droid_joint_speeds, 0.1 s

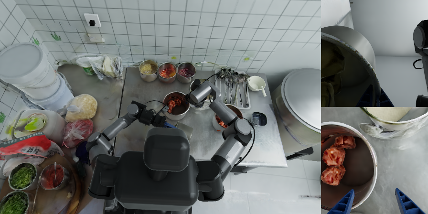R joints -71 -56 51 -85 -71 84 -26, 498 -194 208, 25 7 -97, -32 -94 -15, 55. L joints -41 32 -37 -86 127 66 85, 296 -92 268, -27 -96 -11, -3 -11 99, 5. Camera -102 -18 1311, 46 2 -89, 5 -100 0

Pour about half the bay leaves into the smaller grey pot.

[0.00, 0.00, 0.00, 0.00, 0.00, 0.00, 0.00, 0.46, -0.51, 0.21, -0.39, -0.55, -0.61, -0.46, -0.98, 1.00]
